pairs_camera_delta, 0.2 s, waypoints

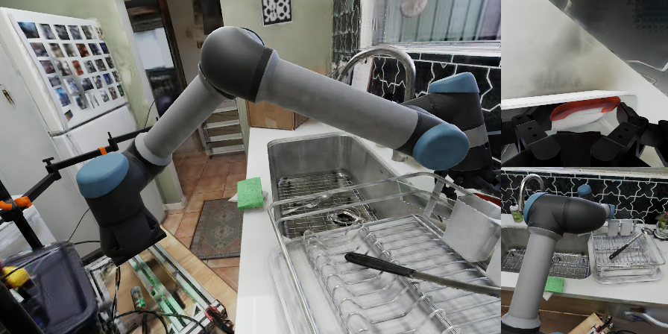R 518 95 557, 35 93 16, 43 -1 -90, 85. Camera 435, -14 -89 -44

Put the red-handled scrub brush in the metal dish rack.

position x=-6 y=-2 z=+5 rotation rx=+6.7 ry=-1.2 rz=-1.7 grip=+1
